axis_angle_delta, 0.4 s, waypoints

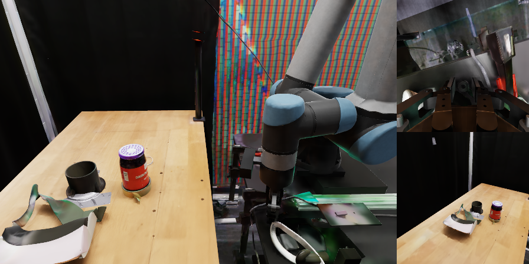R 162 191 4, -5 1 -100, -26 -97 0, 27. Camera 329 656 471, 3 -89 -46, -100 -4 0

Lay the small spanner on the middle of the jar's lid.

position: 0.0 0.0 0.5; gripper: 0.0
